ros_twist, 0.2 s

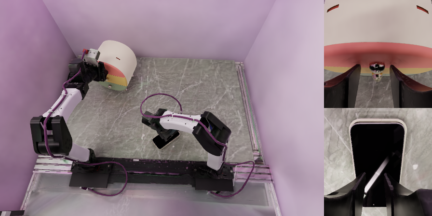R 175 -64 34, 26 -29 -92, -77 -64 -1, 30. L 453 286 212, 90 -23 -38, -25 -97 1, 45. Camera -162 -49 974, 47 1 -88, 4 -100 1

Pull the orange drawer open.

right_twist: {linear: {x: 0.001, y: 0.004, z: -0.007}, angular: {x: 0.01, y: -0.03, z: 0.00}}
right_gripper: {position: 0.030}
left_twist: {linear: {x: 0.002, y: -0.004, z: 0.002}, angular: {x: 0.00, y: 0.00, z: 0.00}}
left_gripper: {position: 0.005}
